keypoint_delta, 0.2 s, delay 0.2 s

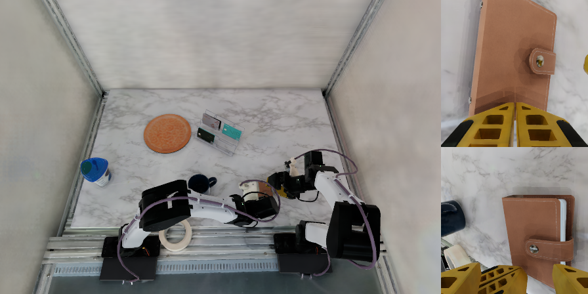R 219 898 359, -67 73 15, 71 68 -16, 54. L 176 938 310, 41 78 48, 87 -50 6, 0. Camera 970, 2 86 51, 100 -2 0

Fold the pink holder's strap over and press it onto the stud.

R529467498492495473500502487 L478465534494509494492505497
